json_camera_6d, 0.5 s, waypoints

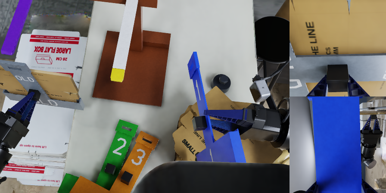R 133 43 631, -97 -24 2, -7 37 93, 54. L -315 1 806, 39 -84 37, 1 -40 -92, 26. Camera 891, 0 -36 -93
{"right": {"position": [0.133, 0.043, 0.631], "rotation": [0.224, -0.900, 0.374, -0.074, 0.366, 0.927], "gripper": 0.054}, "left": {"position": [-0.315, 0.001, 0.806], "rotation": [-0.919, -0.364, 0.151, 0.007, -0.396, -0.918], "gripper": 0.026}}

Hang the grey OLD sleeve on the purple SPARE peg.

{"right": {"position": [0.133, 0.043, 0.631], "rotation": [0.224, -0.900, 0.374, -0.073, 0.367, 0.927], "gripper": 0.035}, "left": {"position": [-0.340, -0.011, 0.807], "rotation": [-0.918, -0.368, 0.146, 0.009, -0.389, -0.921], "gripper": 0.009}}
